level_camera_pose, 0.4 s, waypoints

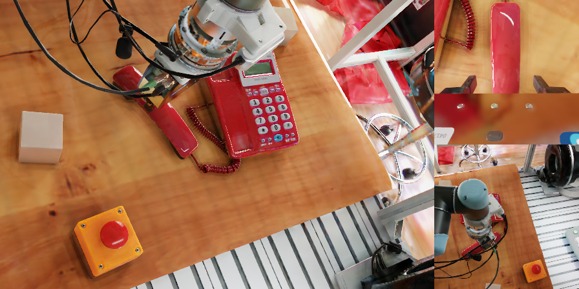R 197 685 430, -1 100 0, -69 -1 -73, 78. Camera 762, 35 83 43, 92 -39 0
R549671358499600500431499427078

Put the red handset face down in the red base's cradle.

R548672357499600499433499426079
